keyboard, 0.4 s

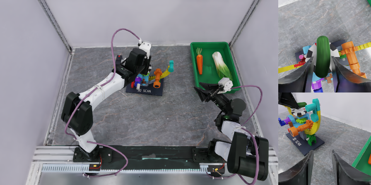R 262 746 441, -63 -15 76, 77 0 64, 33. L -3 744 574, 33 51 80, 92 0 -39, 32. Camera 948, -4 88 48, 100 4 0

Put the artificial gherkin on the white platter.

R> x1 L> f9 s1 i1 l1 x23
